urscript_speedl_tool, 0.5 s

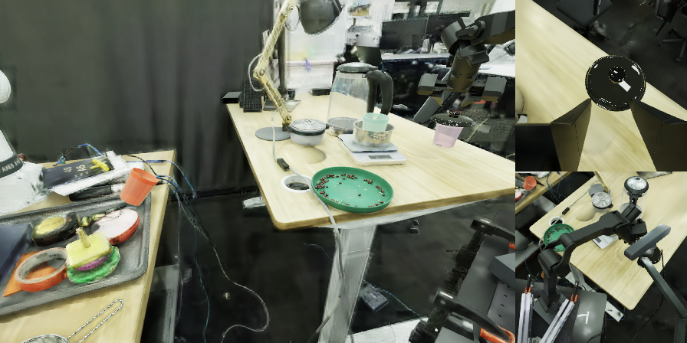R 576 187 749, 38 77 51, 80 0 -60, 46. Camera 337, -1 48 88, 100 2 0

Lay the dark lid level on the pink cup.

halt
